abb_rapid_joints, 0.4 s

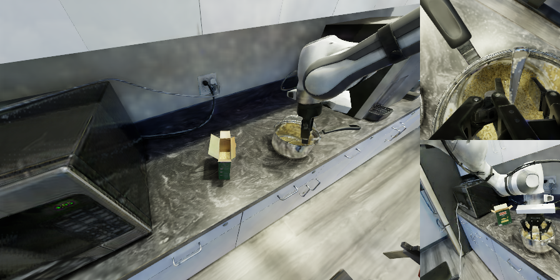R joints -6 37 0 -98 -8 122 -30, 606 -92 81, -24 -10 -97, -46 89 2, 36. Camera 405 431 484, 68 -29 -67, -46 -88 -8
MoveAbsJ [-6.0,37.1,-0.3,-97.6,-8.4,121.8,-29.8], vmax, fine, tool0;
g_MoveTo 36.3;

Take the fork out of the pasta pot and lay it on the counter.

MoveAbsJ [-5.8,36.9,-0.7,-98.6,-8.7,123.9,-28.3], vmax, fine, tool0;
g_MoveTo 32.2;
